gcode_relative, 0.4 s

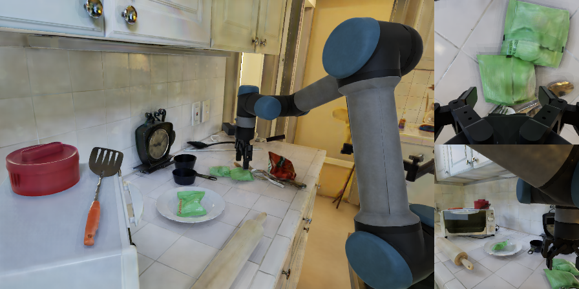R 377 -494 57, 0 0 -100, 22 -98 0, 85. Camera 496 523 461, -2 -95 -31, -100 0 6

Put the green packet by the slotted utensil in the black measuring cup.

G91 G1 X0.5 Y0.9 Z-10.0 A-0.1 B-0.1 C0.7 S85.0
